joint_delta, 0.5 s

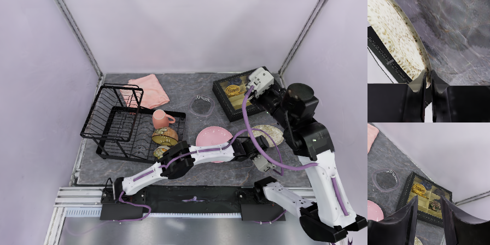R joints 21 55 84 -38 -3 -34, 274 -200 448, 89 42 -16, 44 -72 54, 34. L joints -74 150 127 -24 -15 78, 251 -302 59, 43 -58 -70, -38 58 -72, 5. Camera -161 11 969, 50 2 -87, 1 -100 -2

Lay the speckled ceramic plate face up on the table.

R500500500500500500501 L501502495514519506495
